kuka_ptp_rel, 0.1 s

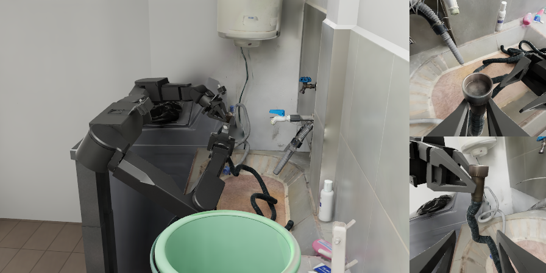R joints -57 0 75 -88 -71 8 10, 459 279 203, -1 100 8, 97 3 -23, 52. L joints 103 -98 -93 126 94 3 -44, 464 351 259, 73 -35 -58, -44 -90 0, 21. Torso joints 32. Base. Camera 600 -1440 834, -12 93 -34, 99 12 0

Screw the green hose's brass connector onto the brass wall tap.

R: PTP_REL {A1 -0.03, A2 -0.26, A3 0.05, A4 0.26, A5 0.06, A6 0.00, A7 -0.06}
R: GRIP(51.2)
L: GRIP(0.0)
